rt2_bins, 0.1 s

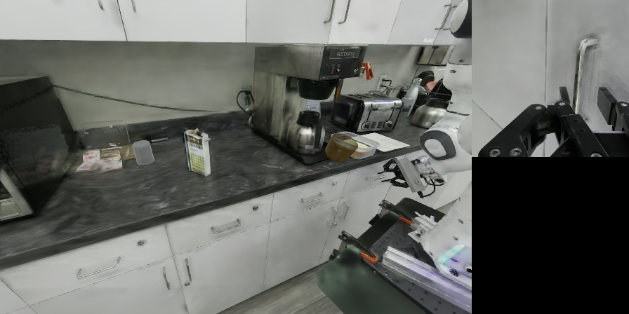R 369 304 87, 12 68 -72, 11 71 69, 36. Camera -636 45 619, 47 74 -48, 84 -54 -1

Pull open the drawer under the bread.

0 128 128 128 128 128 128 150
